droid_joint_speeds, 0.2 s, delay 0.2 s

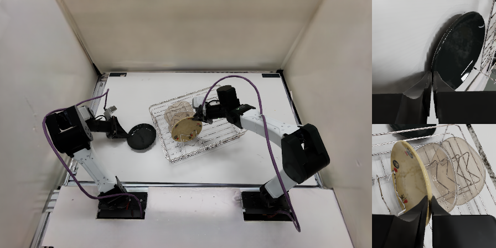R joints 30 94 62 -4 -46 -45, 328 -3 156, 14 90 -42, 96 -2 27, 4. L joints 30 120 72 -52 50 27, 315 342 19, 26 -72 -64, 0 -66 75, 5. Camera -120 23 855, 51 1 -86, 0 -100 -1

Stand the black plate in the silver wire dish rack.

[0.01, 0.01, -0.03, 0.05, 0.01, 0.01, 1.00, 0.00, -0.07, 0.06, -0.14, 0.00, 0.02, 1.00]
